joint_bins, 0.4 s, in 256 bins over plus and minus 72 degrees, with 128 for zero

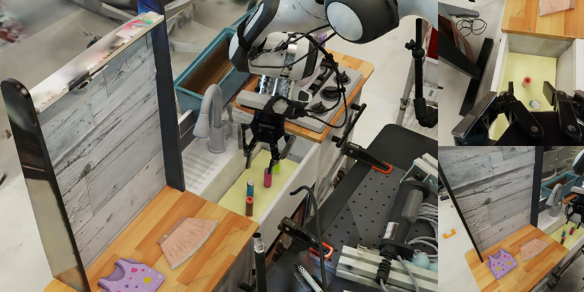R joints -3 67 -16 -86 52 119 22, 556 -74 33, -18 53 -83, 96 28 -3, 53. Camera -5 795 1050, 45 -58 -68, -79 -62 0

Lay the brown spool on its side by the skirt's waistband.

126 133 129 133 128 128 129 153
